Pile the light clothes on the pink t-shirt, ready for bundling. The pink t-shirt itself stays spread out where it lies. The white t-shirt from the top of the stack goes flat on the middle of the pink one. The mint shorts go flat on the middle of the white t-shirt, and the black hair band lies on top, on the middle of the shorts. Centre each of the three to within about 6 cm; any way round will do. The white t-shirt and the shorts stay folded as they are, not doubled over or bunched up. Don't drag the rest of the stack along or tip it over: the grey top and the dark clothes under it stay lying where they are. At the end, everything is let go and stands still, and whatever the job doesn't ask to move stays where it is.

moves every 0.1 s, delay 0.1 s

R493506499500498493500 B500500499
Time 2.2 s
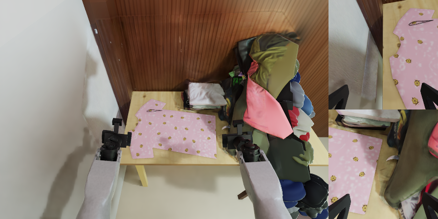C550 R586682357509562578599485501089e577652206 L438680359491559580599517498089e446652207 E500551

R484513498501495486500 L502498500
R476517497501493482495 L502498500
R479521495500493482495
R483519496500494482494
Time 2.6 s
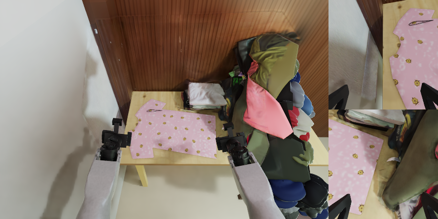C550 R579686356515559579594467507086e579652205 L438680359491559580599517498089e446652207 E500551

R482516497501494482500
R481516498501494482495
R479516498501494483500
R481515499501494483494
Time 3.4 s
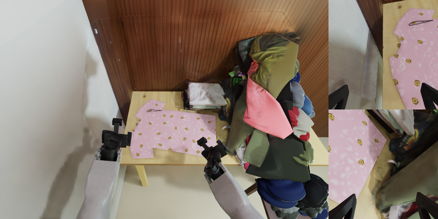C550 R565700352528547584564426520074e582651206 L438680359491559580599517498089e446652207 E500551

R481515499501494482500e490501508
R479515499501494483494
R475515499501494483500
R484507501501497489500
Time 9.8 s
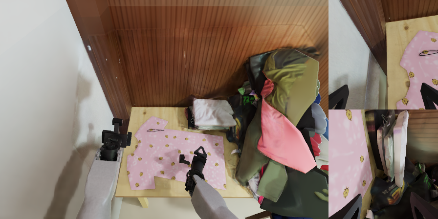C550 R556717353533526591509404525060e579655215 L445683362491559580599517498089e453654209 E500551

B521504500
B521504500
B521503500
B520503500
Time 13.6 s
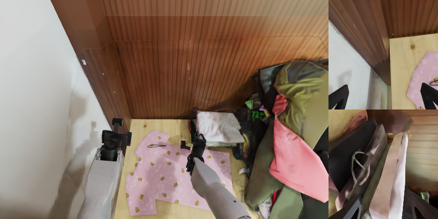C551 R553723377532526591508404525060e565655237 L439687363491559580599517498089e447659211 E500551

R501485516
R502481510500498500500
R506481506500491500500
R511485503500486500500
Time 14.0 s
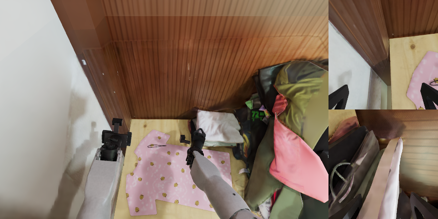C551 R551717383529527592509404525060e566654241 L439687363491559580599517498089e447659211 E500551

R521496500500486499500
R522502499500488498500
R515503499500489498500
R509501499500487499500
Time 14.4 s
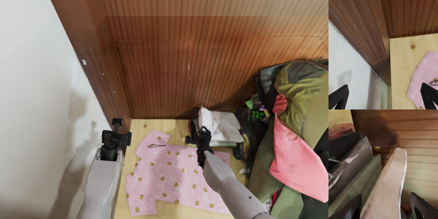C551 R556715384512527596504404526060e579655238 L439687363491559580599517498089e447659211 E500551

R508499501500484500500
R506499501500490500460
R509500501500498499460
R504498502500501499460
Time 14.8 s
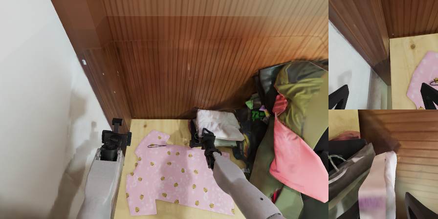C551 R559716383496527596499404527037e588653237 L439687363491559580599517498089e447659211 E500551

R497497502500500500473
R497497502501500500478
R498497502501500500478
R498497501500500500478
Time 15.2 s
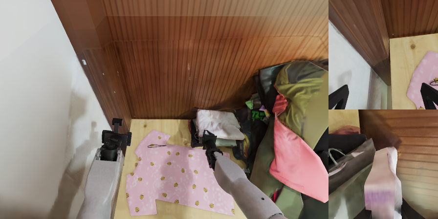C551 R560716383497527596499404527023e588653237 L439687363491559580599517498089e447659211 E500551

hold
hold
hold
hold
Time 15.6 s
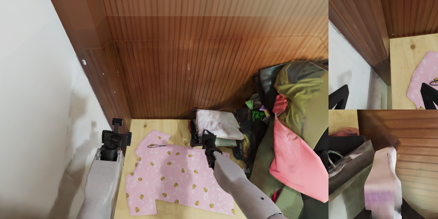C551 R559715384497527596499404527023e589653237 L439687363491559580599517498089e447659211 E500551

R503483500
R504465499
R502449496505499501490
R507448491509500500490
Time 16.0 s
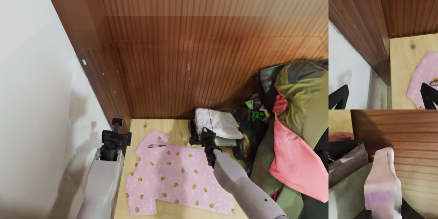C551 R557706384496527596500404527023e592653235 L439687363491559580599517498089e447659211 E500551

R506450487510501500490
R501453483509500500490
R498451483510499501490
R500447485511500501490
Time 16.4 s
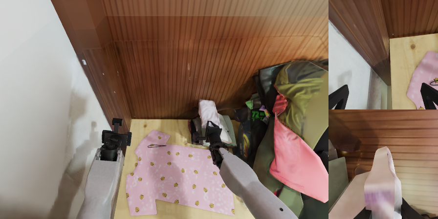C551 R558686380496514599500401514023e599652228 L439687363491559580599517498089e447659211 E500551

R501467491507501500490
R501487496
R504499500
R504501500
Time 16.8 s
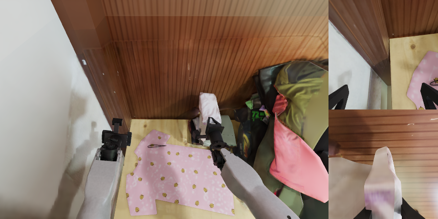C551 R556675377495506600501400506023e602652224 L439687363491559580599517498089e447659211 E500551

R504501500
R502500500
R502499500
hold
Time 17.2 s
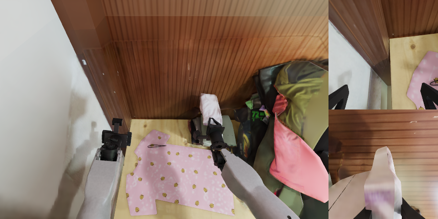C551 R557675377496506600500400506023e602652224 L439687363491559580599517498089e447659211 E500551

hold
hold
hold
hold
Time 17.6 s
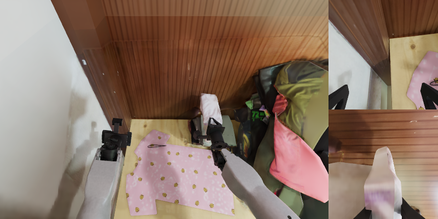C551 R558675377496506600500400506023e602652224 L439687363491559580599517498089e447659211 E500551

hold
hold
hold
hold
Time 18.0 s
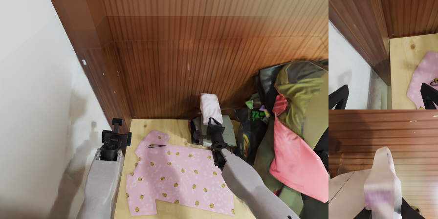C551 R558675377496506600500400506023e602652224 L439687363491559580599517498089e447659211 E500551

hold
hold
hold
hold
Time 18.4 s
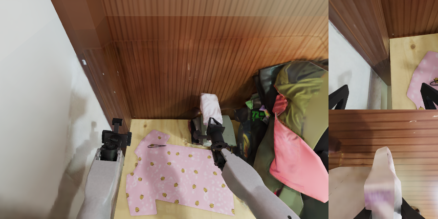C551 R558675377496506600500400506023e602652224 L439687363491559580599517498089e447659211 E500551

hold
hold
hold
hold
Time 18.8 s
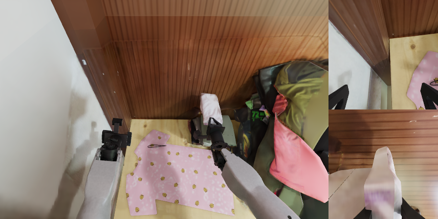C551 R558675377496506600500400506023e602652224 L439687363491559580599517498089e447659211 E500551

hold
hold
hold
hold
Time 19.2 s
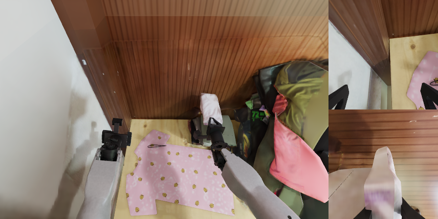C551 R558675377496506600500400506023e602652224 L439687363491559580599517498089e447659211 E500551

hold
hold
hold
hold
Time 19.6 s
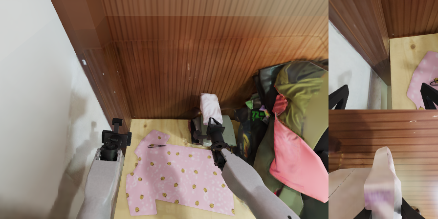C551 R558675377496506600500400506023e602652224 L439687363491559580599517498089e447659211 E500551

hold
hold
hold
hold
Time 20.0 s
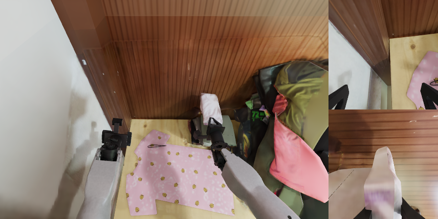C551 R558675377496506600500400506023e602652224 L439687363491559580599517498089e447659211 E500551

hold
hold
R498504485
R496508471
R495513461499499500490
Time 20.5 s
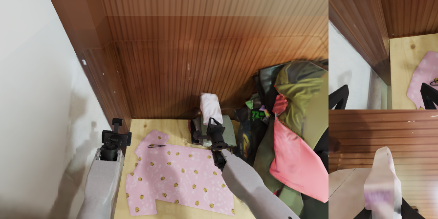C551 R557674375497505600501400505023e602652222 L439687363491559580599517498089e447659211 E500551

R497514472
R497511473
R496507470
R495507464
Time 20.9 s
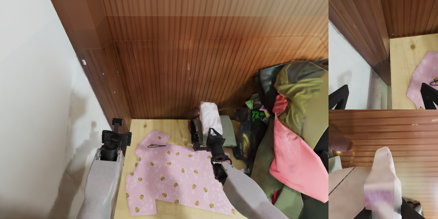C551 R556679363496506600501400506023e605652212 L439687363491559580599517498089e447659211 E500551

R497510473
R498513472498499499490
R497510469
R496509464
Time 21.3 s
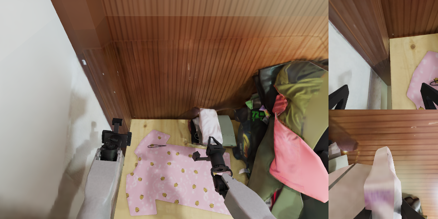C551 R554681352495506600501400506023e606652204 L439687363491559580599517498089e447659211 E500551

R497511473
R496512472
R496511468499499500490
R496509463
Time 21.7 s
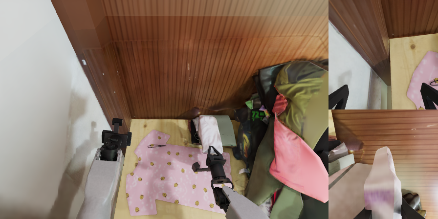C551 R553684340494506600500400506023e608650196 L439687363491559580599517498089e447659211 E500551

R497512473
R497513473
R496511469
R496510463500499500490
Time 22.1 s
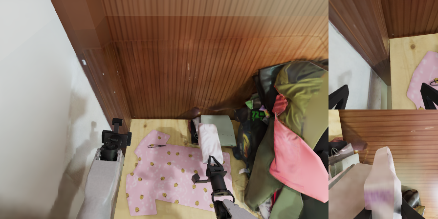C551 R551687330494506600500400506023e609648188 L439687363491559580599517498089e447659211 E500551

R497512472
R492515474
R486515474499498500490
R487511479
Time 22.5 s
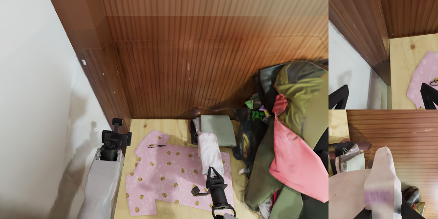C551 R550691319492506600500400506023e610646181 L439687363491559580599517498089e447659211 E500551

R480518488499497500490
R472522496499495500490
R474516502499496500490
R474515507500496500490
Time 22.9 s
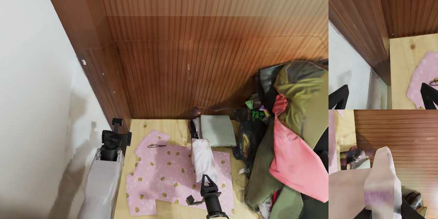C551 R542698313488508599499400508023e607647180 L439687363491559580599517498089e447659211 E500551

R471515508501495500490
R471516508500495500490
R470519506498495500490
R470522505498495500490
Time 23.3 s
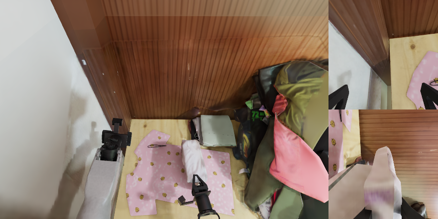C551 R532704315482508598498400508023e601651185 L439687363491559580599517498089e447659211 E500551

R473519505499496500490
R473520504499496500490
R471523502498495499490
R473521503498496500490
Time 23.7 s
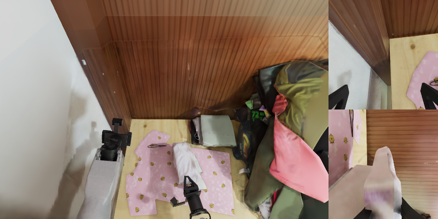C551 R523712316476510597497400509023e595654189 L439687363491559580599517498089e447659211 E500551

R474522503498496500490
R473525501497495500490
R476523500496495499490
R481524500496498499490
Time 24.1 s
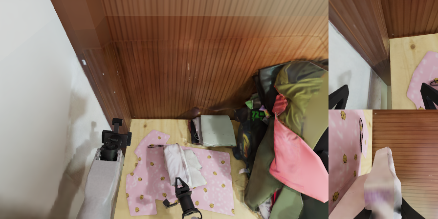C551 R512720316470510595497401510023e588656194 L439687363491559580599517498089e447659211 E500551

R484525499496499499490
R485524498496500499490
R489515499
R493506500e500501509 Le500500500
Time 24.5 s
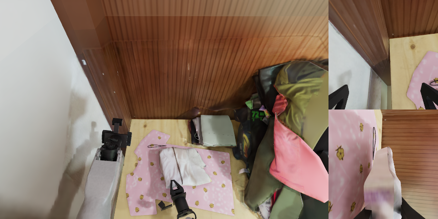C551 R507728316469515594495401514023e583657197 L439687363491559580599517498089e447659211 E500551

R493507499499499500490
R492508501
R497507503e499501508 Le500500500
R496508500498500499490
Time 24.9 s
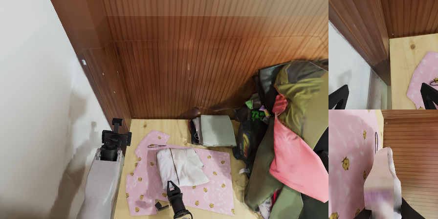C551 R504730315468515594496401514023e581658200 L439687363491559580599517498089e447659211 E500551

R495508500
R496505500e500500506 Le500500500
R496506500
R496507500498499499490
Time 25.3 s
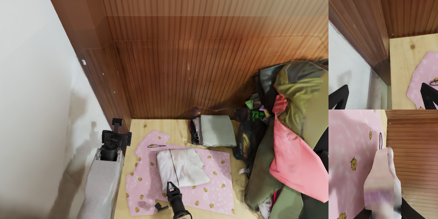C551 R503733315468517593495401516023e581658202 L439687363491559580599517498089e447659211 E500551

R497505501e501500507 Le500500500
R497505501
R495506500
R497505500
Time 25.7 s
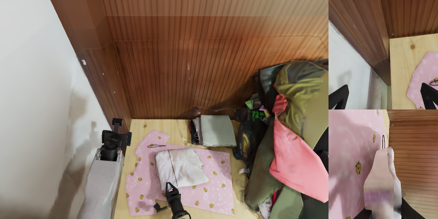C551 R502734315468518593495402517023e581658204 L439687363491559580599517498089e447659211 E500551

R498504500
R498502500
R498501501
R498501501
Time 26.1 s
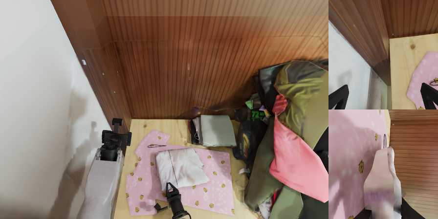C551 R502735315468518593494402517023e581658204 L439687363491559580599517498089e447659211 E500551

hold
hold
R500500499499500500528
R500500499500500500528
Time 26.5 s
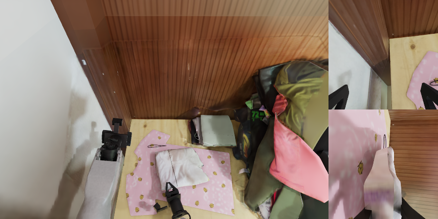C551 R502735315468518593494402517024e580658204 L439687363491559580599517498089e447659211 E500551

R500501499500500500524
R500501499500500500507
hold
hold
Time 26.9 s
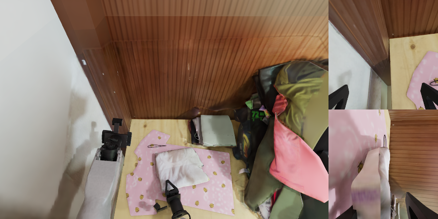C551 R502735315468518593494402517049e580658204 L439687363491559580599517498089e447659211 E500551

hold
R500503499493500498500
R501506499486500495500
R501503499485500495500
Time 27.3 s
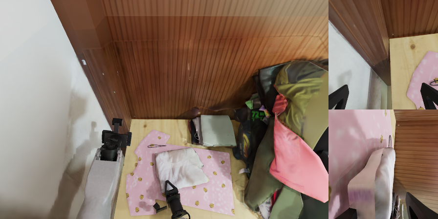C551 R501737314468526591492403525049e581658204 L439687363491559580599517498089e447659211 E500551

R504503499486500495500
R512502488492497496500
R518500476499494498500
R522500469501493499500
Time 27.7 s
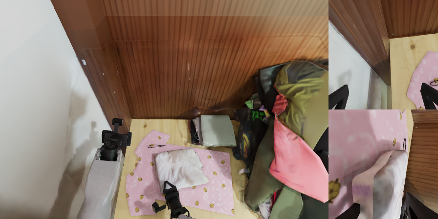C551 R501737312468541585487409538049e588657204 L439687363491559580599517498089e447659211 E500551

R523504465499493499500
R516504474499495499500
R522485488
R531468497
